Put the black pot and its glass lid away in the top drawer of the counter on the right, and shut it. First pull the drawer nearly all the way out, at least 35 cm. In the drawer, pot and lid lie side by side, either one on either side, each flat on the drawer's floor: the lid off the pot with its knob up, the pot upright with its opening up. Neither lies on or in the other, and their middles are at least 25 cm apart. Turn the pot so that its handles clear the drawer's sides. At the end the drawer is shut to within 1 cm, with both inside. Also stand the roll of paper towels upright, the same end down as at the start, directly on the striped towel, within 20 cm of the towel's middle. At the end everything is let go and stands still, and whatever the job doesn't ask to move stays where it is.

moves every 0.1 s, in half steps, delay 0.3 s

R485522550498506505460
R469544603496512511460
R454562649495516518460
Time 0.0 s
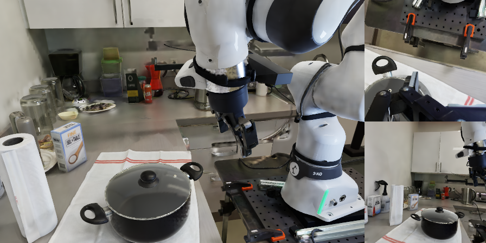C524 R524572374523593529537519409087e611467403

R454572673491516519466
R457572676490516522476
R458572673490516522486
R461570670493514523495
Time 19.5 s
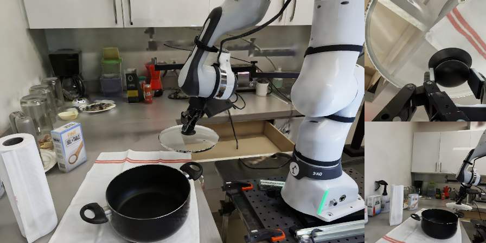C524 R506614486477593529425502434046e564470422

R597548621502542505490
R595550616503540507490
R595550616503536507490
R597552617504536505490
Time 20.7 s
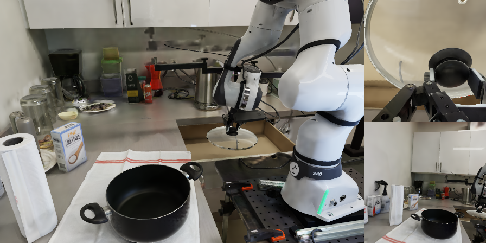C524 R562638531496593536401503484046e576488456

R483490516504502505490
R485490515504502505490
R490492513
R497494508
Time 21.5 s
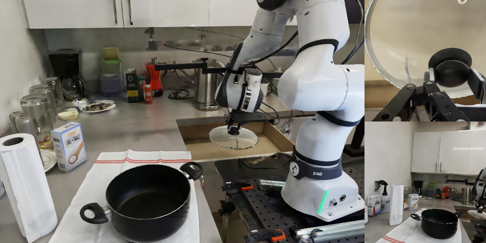C524 R561639535495592538401501486046e578491460

hold
hold
hold
hold
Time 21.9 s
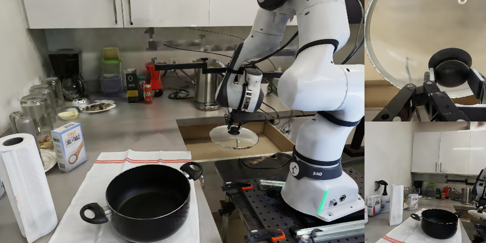C524 R561639535495592538401500487046e578491460

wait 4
R522526530500506500490
R542550565500510500490
R565574589500516500490
R581594604500522500490
R590608596498526501490
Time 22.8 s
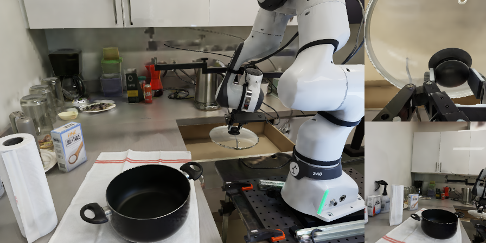C524 R562640536495592538401500487046e579493461

R595616581498530501490
R596616569498530501490
R595612561498530501490
R596600558498526501490
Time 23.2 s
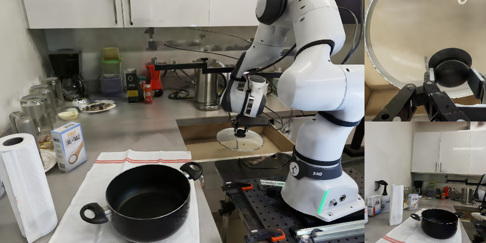C524 R577652549501592539400501500046e582505469

R597590556498522501490
R595576552499514503490
R595564548499510503490
R588558542
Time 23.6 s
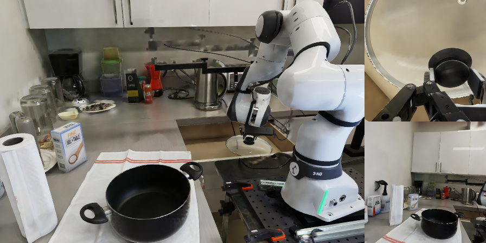C524 R592667555507592539401501514046e587519475

R582556538
R554558529
R529560522
R505548515
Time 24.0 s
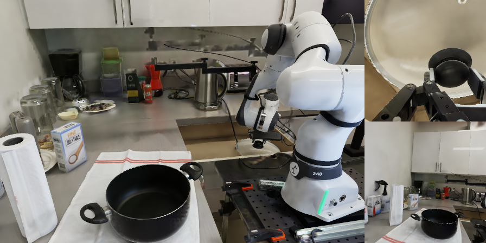C524 R607674560509592539402501519046e594528478

R492534512496494502490
R489520509496494502490
R493512510496494502490
R494510507496496500490
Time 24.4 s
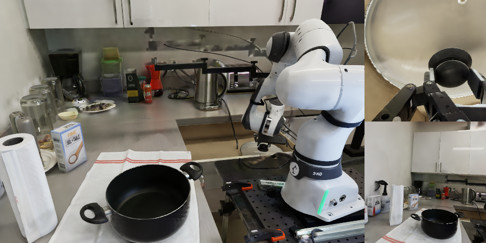C524 R612680561509592539402501520046e598534478

R497510503496496500490
R498510501
R499510498
R498510496
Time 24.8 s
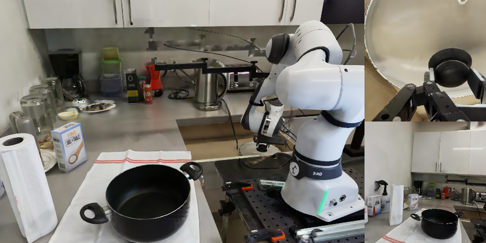C524 R611680562508592539402500519046e598535478

R500508496
R499508494
R499508494
R499508494
